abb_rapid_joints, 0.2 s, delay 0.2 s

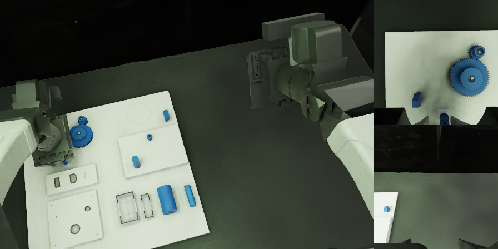R joints -1 73 72 -41 -1 0, 340 -254 227, 75 0 -66, -1 -100 -1, 74. L joints -8 112 79 -38 -5 -7, 392 206 33, 33 4 -94, 1 -100 -3, 34. Camera -2 -2 819, 46 -11 -88, -25 -97 -1
T_ROB_R: MoveAbsJ [-0.9,72.7,71.7,-40.7,-0.8,0.2], vmax, fine, tool0;
T_ROB_R: g_MoveTo 74.0;
T_ROB_L: MoveAbsJ [-7.6,111.6,78.8,-38.2,-4.6,-7.3], vmax, fine, tool0;
T_ROB_L: g_MoveTo 33.6;

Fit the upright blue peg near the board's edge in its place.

T_ROB_L: MoveAbsJ [-5.5,107.2,86.7,-46.5,-2.1,-5.6], vmax, fine, tool0;
T_ROB_L: g_MoveTo 31.8;
